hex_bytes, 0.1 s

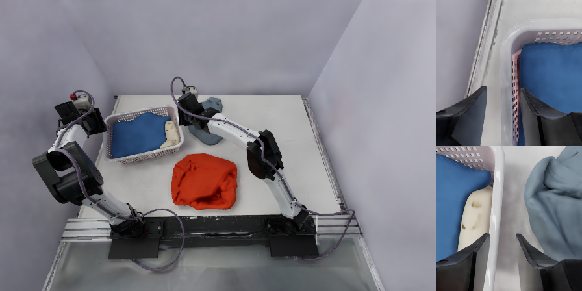R -146 714 577, -43 57 70, 90 25 35, 30. L -521 719 531, -18 63 76, 97 -3 25, 38. Camera 858, 2 85 52, 100 -2 0

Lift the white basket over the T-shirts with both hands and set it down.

800800800800800800AA57FC8037FF800800800918
